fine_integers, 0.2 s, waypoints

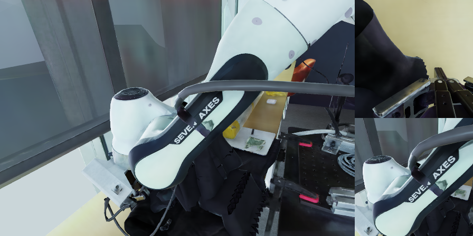R 691 370 23, 24 3 -97, 97 1 24, 0. Camera 341 578 444, 54 -73 -41, -82 -56 -9
69108,37038,2265,20921,21236,2824,1

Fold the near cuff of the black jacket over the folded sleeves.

69390,36695,2082,20913,21223,2723,30
